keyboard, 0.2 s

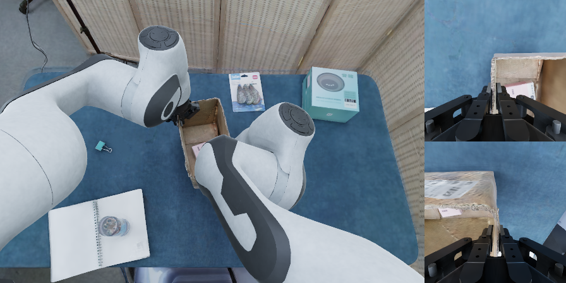R 33 677 157, -34 94 -7, 19 -1 -98, 8. L -83 681 319, 0 100 -2, 98 0 17, 5. Camera 863, 2 94 35, 100 -2 0

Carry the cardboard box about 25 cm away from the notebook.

R> d23 w1 x8 L> d24 w1 x5
